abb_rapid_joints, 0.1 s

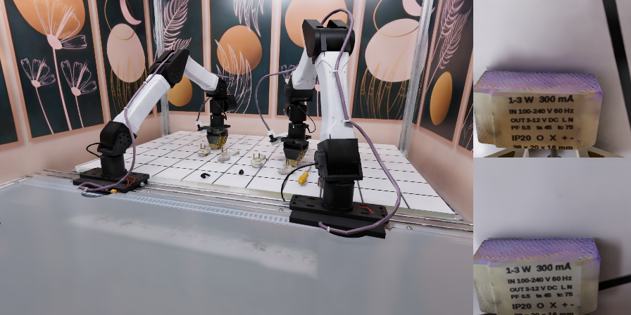R joints 24 113 73 -50 0 -49, 323 -170 16, -1 0 -100, 95 -31 -1, 14. L joints -17 137 112 -64 0 -91, 442 168 14, 0 0 -100, 96 -29 0, 15. Camera -599 -283 295, 91 32 -28, 33 -94 0
T_ROB_R: MoveAbsJ [23.8,113.1,73.4,-50.3,-0.3,-49.3], vmax, fine, tool0;
T_ROB_R: g_MoveTo 14.2;
T_ROB_L: MoveAbsJ [-16.9,137.4,112.2,-64.5,0.3,-90.9], vmax, fine, tool0;
T_ROB_L: g_MoveTo 15.0;

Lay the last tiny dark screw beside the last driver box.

T_ROB_R: MoveAbsJ [23.9,102.8,72.4,-59.7,-0.3,-50.2], vmax, fine, tool0;
T_ROB_R: g_MoveTo 14.4;
T_ROB_L: MoveAbsJ [-15.6,132.9,118.7,-74.8,0.3,-82.6], vmax, fine, tool0;
T_ROB_L: g_MoveTo 14.1;
